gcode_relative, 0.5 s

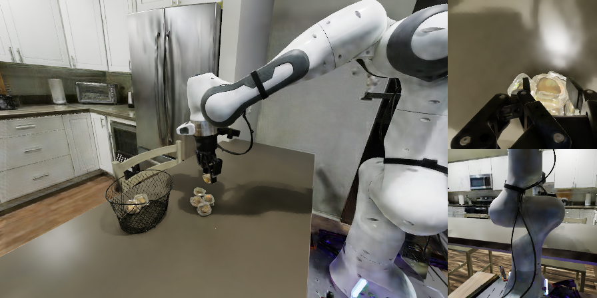R 512 45 86, -8 -10 -99, -89 46 2, 48. Camera 223 559 408, 40 -85 -34, -89 -44 7

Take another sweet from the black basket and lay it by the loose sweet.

G91 G1 X-3.8 Y-6.0 Z-13.9 A-0.1 B0.0 C2.0 S47.6
